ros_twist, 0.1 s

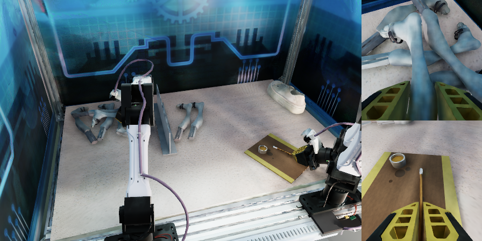R 206 -302 21, 72 49 -49, 57 -82 2, 3. L 563 317 52, 34 61 -71, 90 -44 5, 31. Camera -428 303 751, 77 -20 -60, -24 -97 1

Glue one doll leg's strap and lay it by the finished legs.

right_twist: {linear: {x: -0.017, y: 0.012, z: 0.098}, angular: {x: -0.09, y: 0.27, z: -0.03}}
right_gripper: {position: 0.000}
left_twist: {linear: {x: -0.027, y: -0.069, z: 0.178}, angular: {x: 0.17, y: 0.01, z: -0.52}}
left_gripper: {position: 0.000}
